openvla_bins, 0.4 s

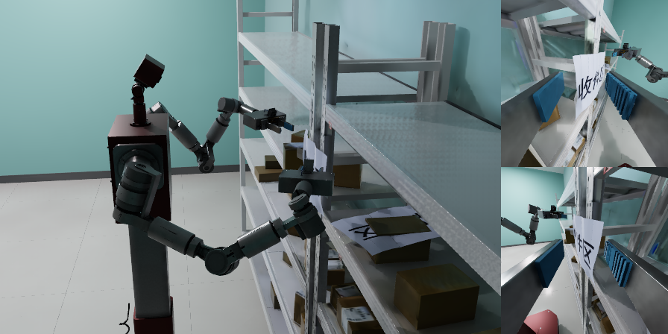R 179 12 1621, 21 -24 95, 98 6 -20, 50. L 125 -141 2019, 58 34 -74, -82 18 -55, 50. Base. Head 0 34. Camera 768, 0 -94 -34

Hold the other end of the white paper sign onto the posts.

done
